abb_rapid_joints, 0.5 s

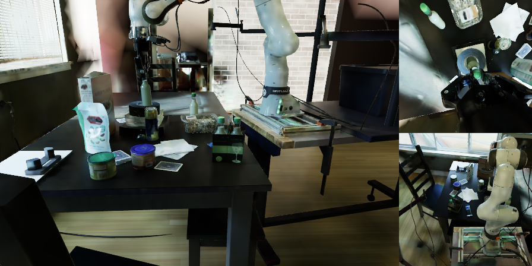R joints -8 23 -6 -99 3 120 10, 630 -150 276, -2 1 -100, 42 91 0, 26. Camera 649 1162 402, -21 -93 -32, -98 22 0
MoveAbsJ [-8.1,22.7,-6.2,-99.4,2.7,120.2,10.5], vmax, fine, tool0;
g_MoveTo 26.2;

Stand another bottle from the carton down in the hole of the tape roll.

MoveAbsJ [-8.2,25.3,-6.0,-101.2,3.0,126.0,9.8], vmax, fine, tool0;
g_MoveTo 0.0;
